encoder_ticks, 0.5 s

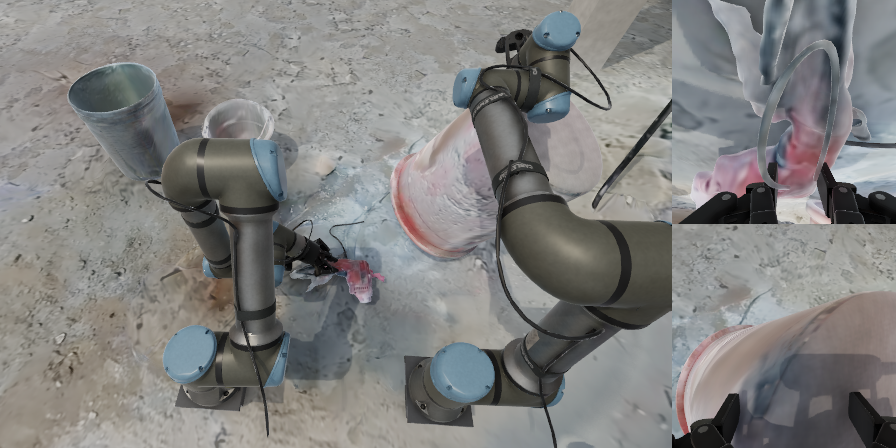R joints -88 -98 -84 -58 84 -13, 676 -431 587, 53 -9 -85, 16 -97 20, 88. L joints -87 -129 -141 1 47 -95, 393 1 97, 7 -65 -75, 99 13 -1, 35. Camera -194 -18 1195, 57 2 -82, 6 -100 2
1044,936,1098,1383,3009,1904,88,1062,585,445,2063,2585,970,35

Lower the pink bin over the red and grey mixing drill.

1017,960,1063,1393,3062,1801,88,1062,585,445,2063,2585,970,0
